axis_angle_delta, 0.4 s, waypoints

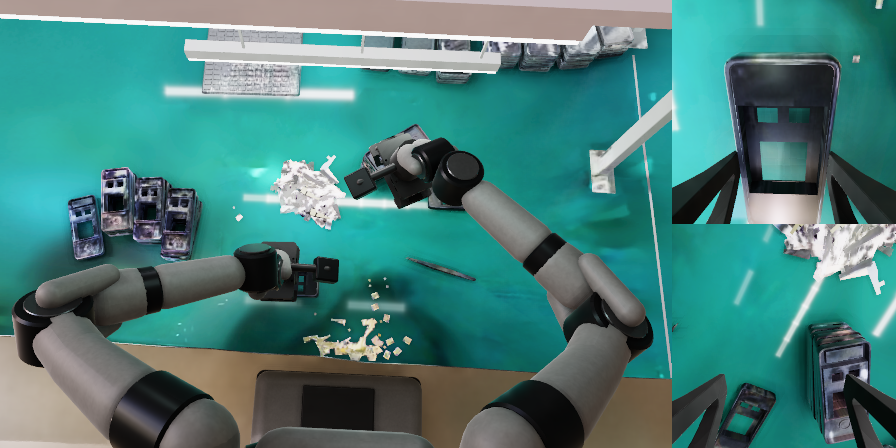R 491 -60 149, 4 20 -98, 86 48 13, 74. L 314 125 50, -1 -9 -100, -100 -3 1, 54. Camera 76 19 1169, 31 1 -95, 7 -100 1

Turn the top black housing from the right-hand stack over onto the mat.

right position: 1.4 0.0 -1.1; rotation: -0.91 -0.34 0.21 9.4; gripper: 7.6
left position: -0.1 -0.2 -1.9; rotation: 0.99 -0.11 -0.12 4.2; gripper: 4.7
